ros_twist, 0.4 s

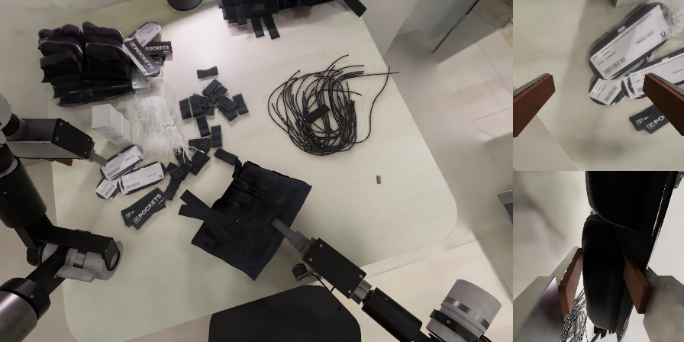R 351 28 102, 59 75 -29, 16 25 96, 29. L 483 464 81, -1 -2 -100, 0 -100 2, 74. Camera 313 42 640, 27 7 -96, 4 -100 -6

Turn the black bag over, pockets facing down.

right_twist: {linear: {x: 0.008, y: -0.002, z: -0.083}, angular: {x: -0.12, y: -0.11, z: 0.02}}
right_gripper: {position: 0.028}
left_twist: {linear: {x: 0.000, y: 0.000, z: 0.000}, angular: {x: 0.00, y: 0.00, z: 0.00}}
left_gripper: {position: 0.074}
